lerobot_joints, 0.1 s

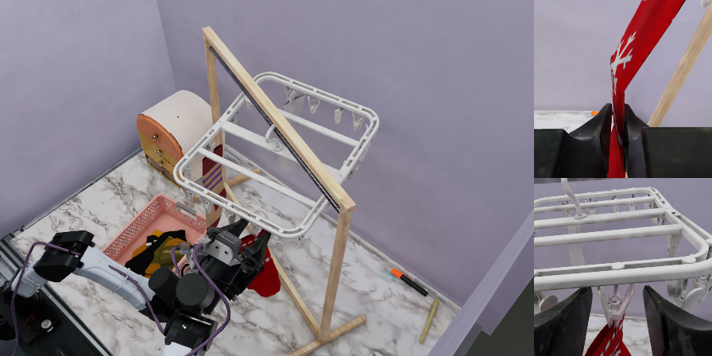R joints 22 64 60 27 14 -4, 377 -191 461, 92 13 36, 15 -99 -3, 50. L joints -63 129 92 70 -41 0, 379 -186 308, 87 -27 40, -42 -83 35, 12. Camera -86 -638 1371, 48 43 -76, 67 -74 0
{"right_j1.pos": 22.3, "right_j2.pos": 64.3, "right_j3.pos": 59.9, "right_j4.pos": 26.7, "right_j5.pos": 14.1, "right_j6.pos": -4.2, "right_grip.pos": 56, "left_j1.pos": -62.9, "left_j2.pos": 129.1, "left_j3.pos": 91.9, "left_j4.pos": 69.6, "left_j5.pos": -40.9, "left_j6.pos": -0.5, "left_grip.pos": 13}

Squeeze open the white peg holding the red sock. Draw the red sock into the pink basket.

{"right_j1.pos": 22.3, "right_j2.pos": 64.4, "right_j3.pos": 59.9, "right_j4.pos": 26.7, "right_j5.pos": 14.1, "right_j6.pos": -4.2, "right_grip.pos": 51, "left_j1.pos": -62.9, "left_j2.pos": 129.1, "left_j3.pos": 91.9, "left_j4.pos": 69.6, "left_j5.pos": -40.9, "left_j6.pos": -0.5, "left_grip.pos": 0}
